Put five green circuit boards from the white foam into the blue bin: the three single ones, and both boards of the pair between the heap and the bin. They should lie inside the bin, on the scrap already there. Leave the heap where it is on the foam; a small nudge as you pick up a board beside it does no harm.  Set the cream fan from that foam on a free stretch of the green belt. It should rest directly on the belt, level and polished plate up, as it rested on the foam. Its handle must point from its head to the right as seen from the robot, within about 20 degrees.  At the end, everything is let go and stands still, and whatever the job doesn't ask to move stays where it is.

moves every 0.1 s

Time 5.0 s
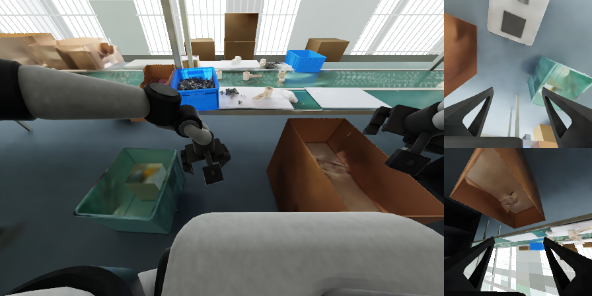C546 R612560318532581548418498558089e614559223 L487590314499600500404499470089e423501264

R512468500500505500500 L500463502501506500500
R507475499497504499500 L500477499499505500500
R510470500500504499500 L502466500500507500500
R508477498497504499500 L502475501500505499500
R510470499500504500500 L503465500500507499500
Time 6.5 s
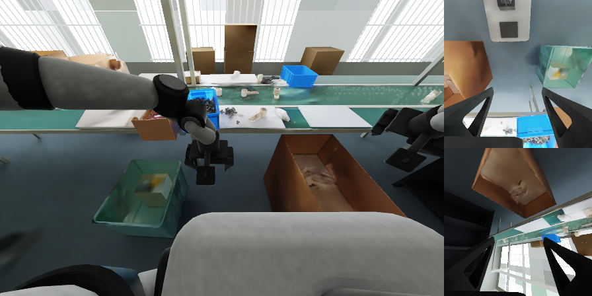C547 R627568318540581542428499570089e620565221 L495594311499600501400499501089e431506266

R502498499
R503500499
R502500499
R502500499
R501499499
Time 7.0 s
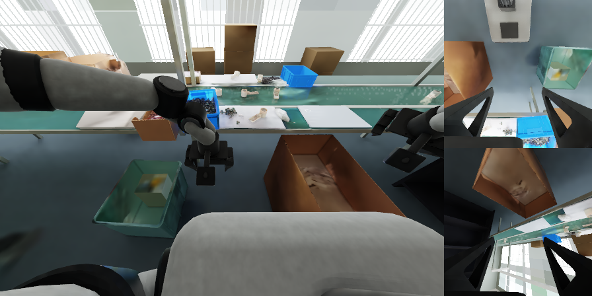C547 R627569318541581542429500570089e620565222 L495594311500600501400500501089e431506266

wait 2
B505499500
B510499500
B515498500
B518497500
B520496500
B520496500
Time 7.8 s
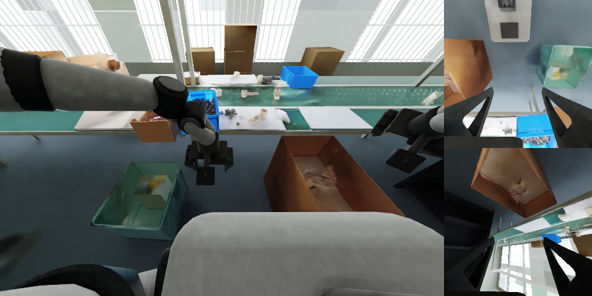C546 R624567322541581542429500570089e616563225 L491593315500600500400500500089e427504270

B520496500
B520496500
B520496500
B520496500
B520496500
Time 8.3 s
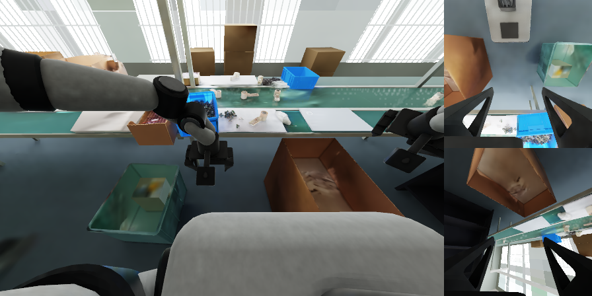C546 R621563323541581541429500570089e614560226 L489589316500600500400500501089e424501271

B519496500
B519496500
B519496500
B520496500
B520496500
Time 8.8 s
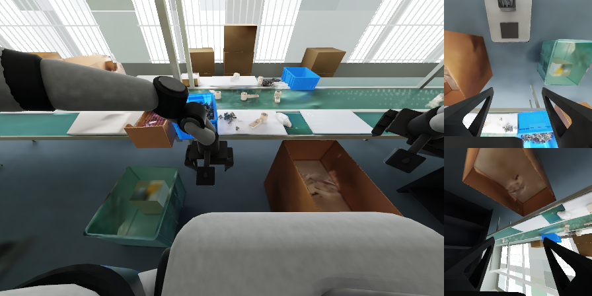C545 R625566322541581541429500570089e617563226 L492592316500600500400500501089e428504271

B520496500
B520496500
B520496500
B520496500
B520496500
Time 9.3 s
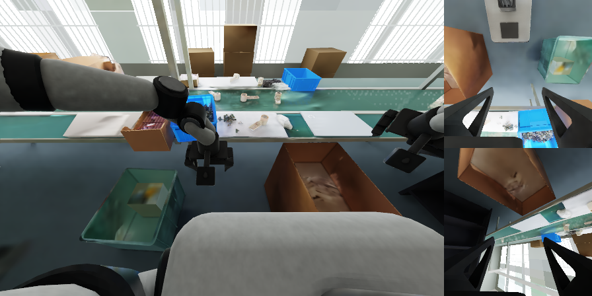C546 R628567322541581541430500571089e619563225 L495593317500600500400500502089e430504273

B520496500
B520496500
B520496500
B520496500
B519496500
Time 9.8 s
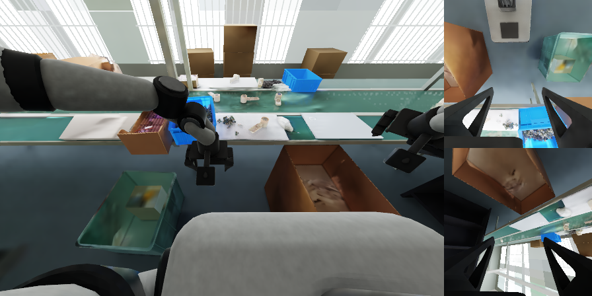C546 R625567319541581541429500571089e617564222 L492593313500600500400500501089e428504268

B519496500
B519496500
B520496500
B520496500
B520496500
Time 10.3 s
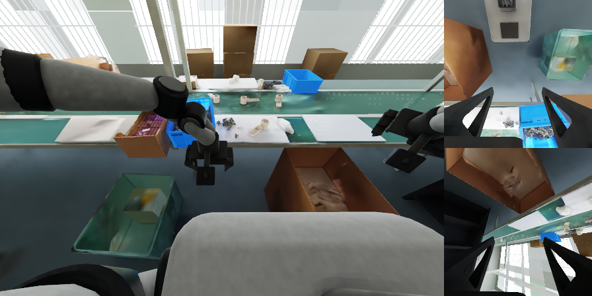C546 R623566319541581541429500571089e615563223 L491592313500600500400500501089e426503268

B520496500
B520496500
B520496500
B520496500
B520496500
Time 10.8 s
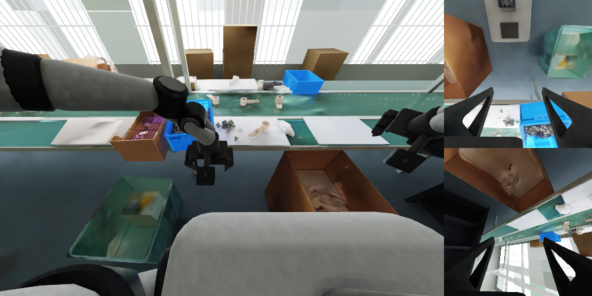C546 R624566320541581542429500570089e617562224 L492591314500600500400500501089e427503269

B520496500
B520496500
B519496500
B519496500
B519496500
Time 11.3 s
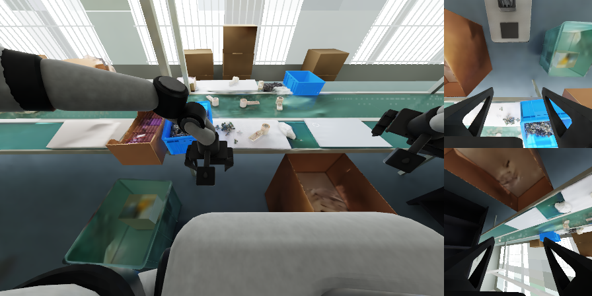C546 R621566315541581541429500571089e613562218 L489592309500600500400500501089e424503264

B520496500
B520496500
B520496500
B520496500
B520496500
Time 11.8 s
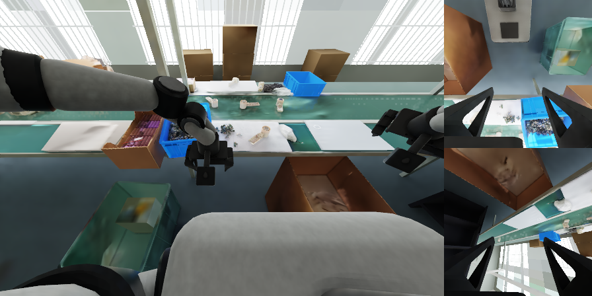C546 R624562320541581542429500570089e616559223 L492588313500600500400500501089e427500268

B520496500
B520496500
B520496500
B520496500
B520496500
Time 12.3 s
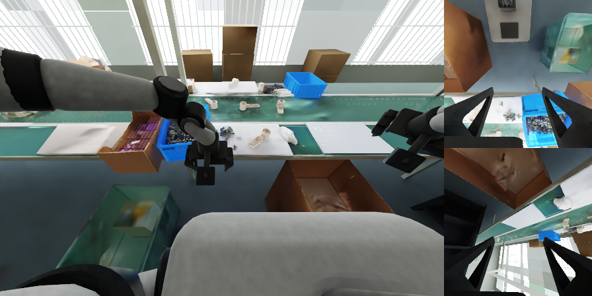C546 R623567322541581542429500570089e616563225 L491593315500600500400500500089e426504270

B520495500
B519495500
B519496500
B519496500
B520496500
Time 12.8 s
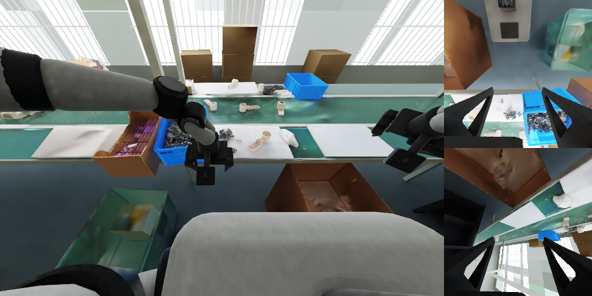C546 R624567320541581541429500571089e616563223 L492593314500600500400500501089e427504270

B520496500
B520496500
B520496500
B520496500
B520496500
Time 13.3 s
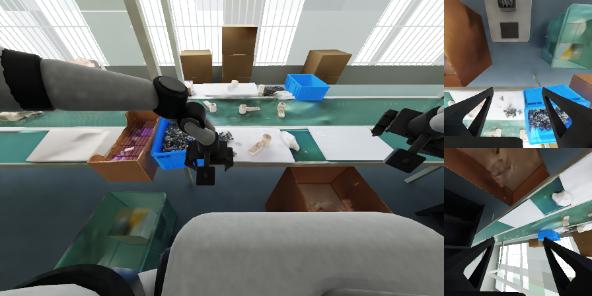C546 R627569318541581541430500571089e618566222 L494595314500600500400500502089e429506270

B520496500
B520496500
B520496500
B519496500
B519496500
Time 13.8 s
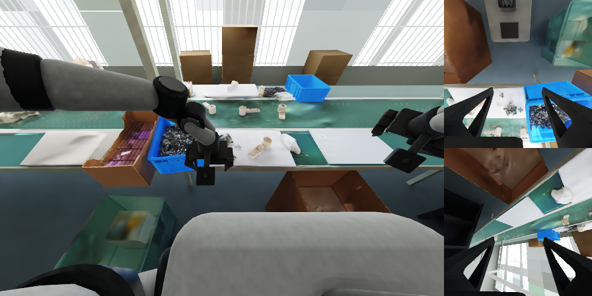C547 R623567318540581542428500569089e617564221 L491593309500600500400500499089e427505263

B519496500
B520496500
B520496500
B520496500
B520496500
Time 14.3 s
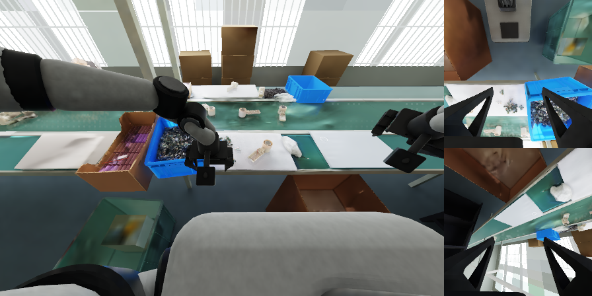C546 R623566322540581542428500570089e616563226 L490592314500600500400500500089e426504269

B520496500
B520496500
B520496500
B520496500
B520496500
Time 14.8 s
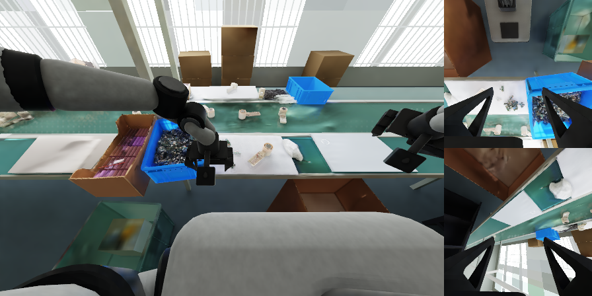C546 R624562325540581542428500570089e617558229 L491588318500600500400500500089e427499272

B520496500
B519496500
B519496500
B519496500
B520496500
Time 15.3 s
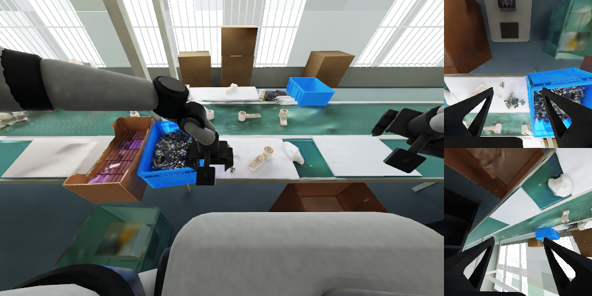C546 R620566319541581542429500570089e613563223 L488592312500600500400500500089e424503266

B520496500
B520496500
B520496500
B520496500
B520496500
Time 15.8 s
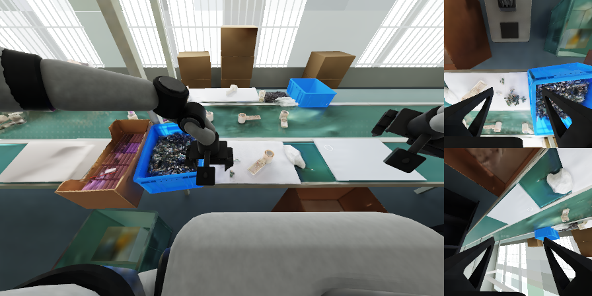C546 R623560320541581542429500570089e615556223 L490586313500600500400500501089e426497268

B520496500
B520495500
B520495500
B520496500
B520496500
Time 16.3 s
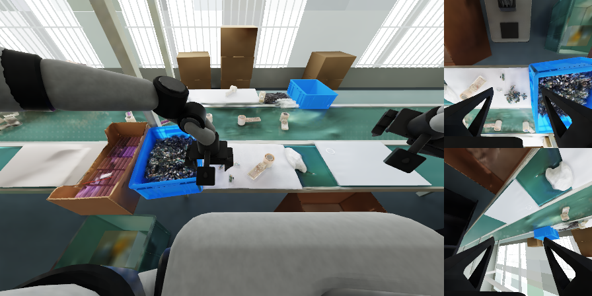C547 R622568321541581542429500570089e615564224 L490593313500600500400500500089e425505268

B520496500
B519496500
B519496500
B519496500
B520496500
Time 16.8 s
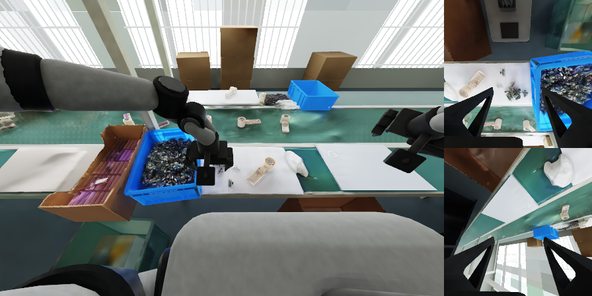C546 R623566320541581541430500571089e615563223 L491592314500600500400500501089e426503270

B520496500
B520496500
B520496500
B520496500
B520496500
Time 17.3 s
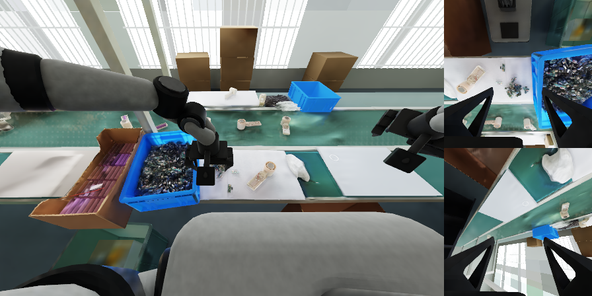C546 R621569316541581542429500570089e614565219 L489594309500600500400500500089e424506264

B520496500
B520496500
B520496500
B519496500
B519496500
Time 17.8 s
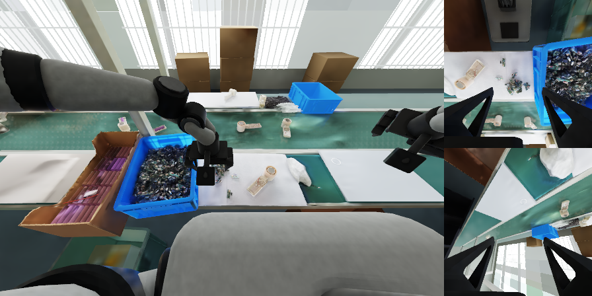C546 R627563320541581542429500570089e620559224 L495589313500600500400500500089e430500268

B519496500
B520496500
B520496500
B520496500
B520496500
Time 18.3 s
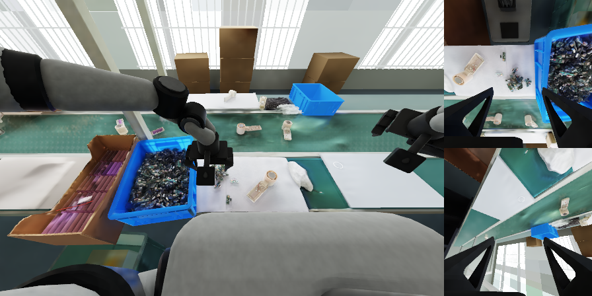C546 R625571317541581541429500571089e617567221 L492596311500600500400500501089e428508266

B520496500
B520496500
B520496500
B520496500
B520496500
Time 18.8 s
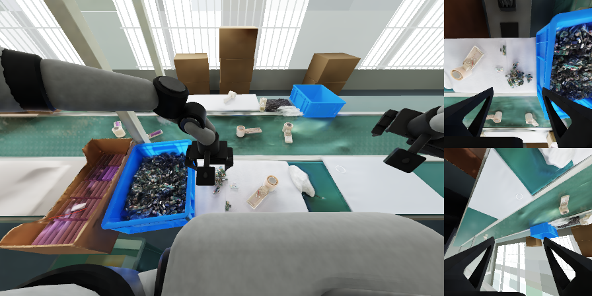C546 R623567322541581542429500570089e616564225 L491593315500600500400500500089e427505269

B520496500
B519496500
B519496500
B519496500
B520496500
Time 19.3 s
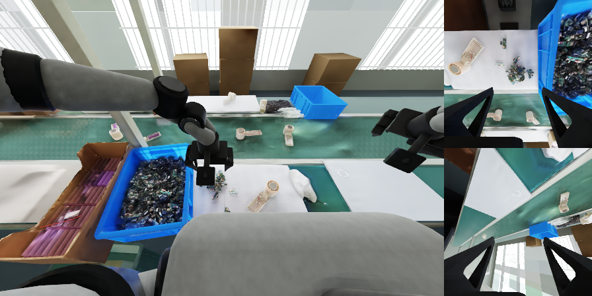C546 R623562321541581542429500570089e615558224 L490587314500600500400500500089e426499269

B520495500
B520495500
B520496500
B520496500
B520496500
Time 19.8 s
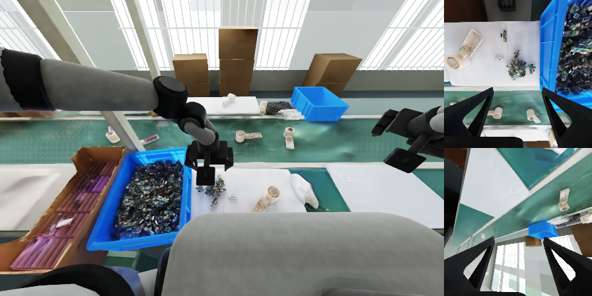C546 R624566319541581541430500571089e615562222 L492591314500600500400500502089e426503269

B520496500
B515497500
B510498500
B505498500
hold
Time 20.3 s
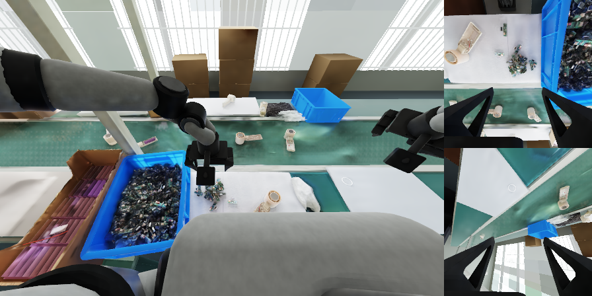C546 R624565318542581541430500572089e615561222 L492591314500600500400500502089e427502271

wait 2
L514503498500502500500
L529507497500504500500
L537509495499506501500
L538508493499507501500
L537508495500506501500
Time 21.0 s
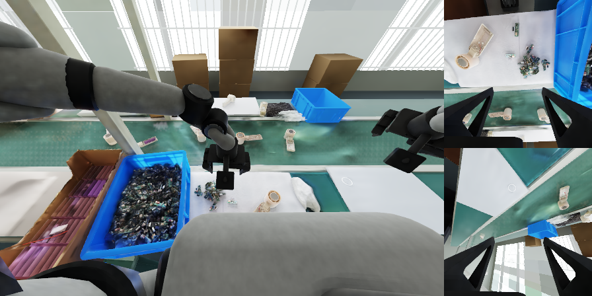C546 R624565318542581541430500572089e615561222 L506595313500600501400500509089e433505282

L536509494500506500500
L536509494500506500500
L535508496500505501500
L535508497500505501500
L535509496500506501500
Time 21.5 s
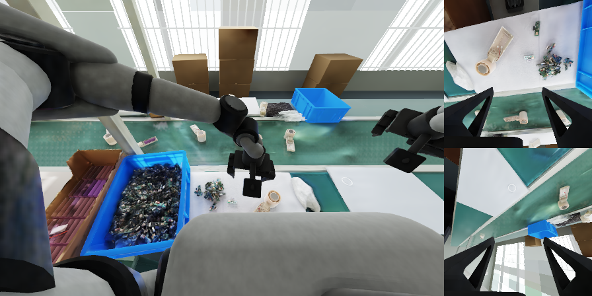C546 R624565318542581541430500572089e615561222 L524600310500600500402500518089e444511295

L535511496500506501500
L535511496500506501500
L534514496500506501500
L532517496500506501500
L528518496500505500500e525523515
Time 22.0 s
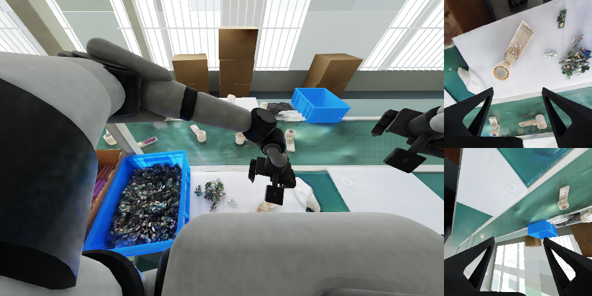C546 R624565318542581541430500572089e615561222 L541607308500600500404500528089e457520304

L518511497500504500500e515516509
L512511498500503501492
L510511501501502501492
L510512498500503501495
L508511497
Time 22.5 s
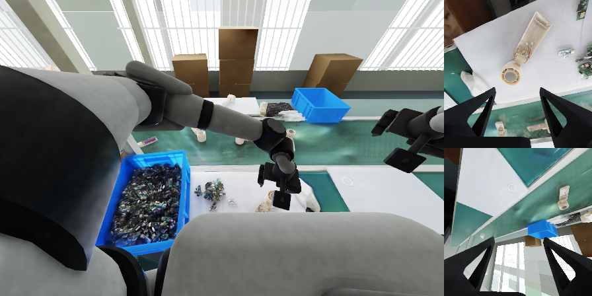C546 R624565318542581541430500572089e615561222 L547613308500600500405500532080e464526307

L507508499
L505506498500502501500
L503505499
L502505500
L502505499
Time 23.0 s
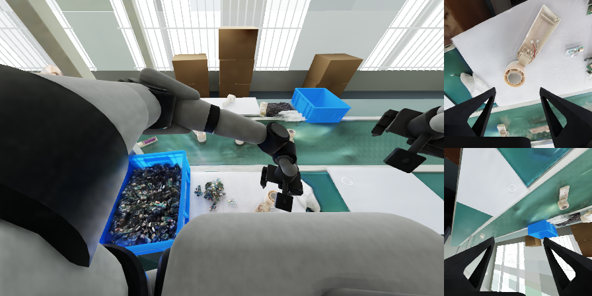C546 R624565318542581541430500572089e615561222 L550616308500600500406500533080e467529308

L502504498500502500500
L503503499
L502503499
hold
hold
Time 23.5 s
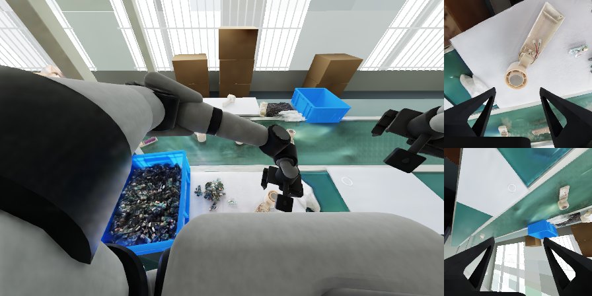C546 R624565318542581541430500572089e615561222 L551618307499600500406499534080e468531309

hold
hold
L500509497500502500500
L501517495
L501518493499502500500
L502508496
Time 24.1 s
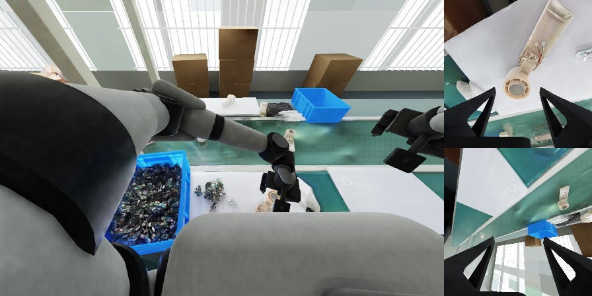C546 R624565318542581541430500572089e615561222 L551624306499600500407499537080e470534309

L502506499
L501508500
L500509499
L500507499
L501505500
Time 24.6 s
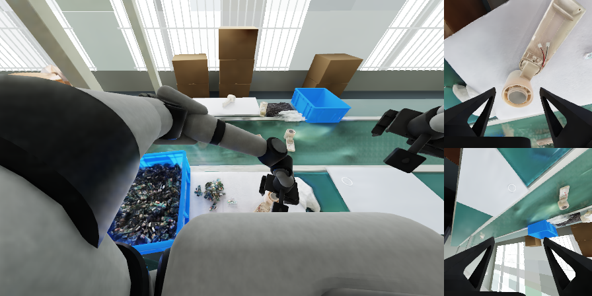C546 R624565318542581541430500572089e615561222 L551628305499600500407499537080e471536309

L501504500
L501503500
L500504499
L500504500
L500502500
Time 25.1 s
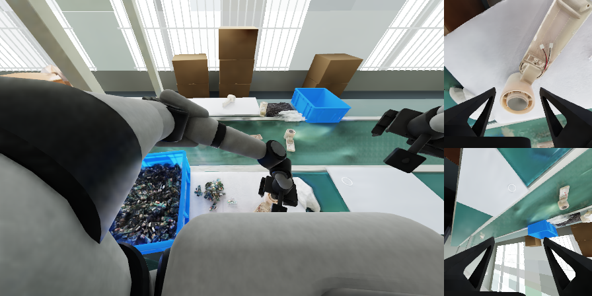C546 R624565318542581541430500572089e615561222 L551630305499600500407500537080e471538309

L501499500501500500494
L501499500500500500494
L501498500500500500488
L501498500500500500488
L500498500500500500488
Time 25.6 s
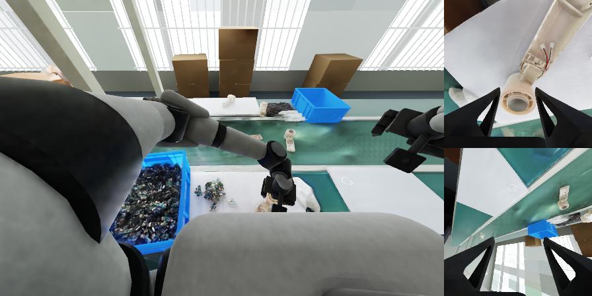C546 R624565318542581541430500572089e615561222 L551631305499600500407499538062e471538309

L500498500500500500488
L500498500500500500488
L500498500500500500488
L500498500500500500488
L500499500500500500494
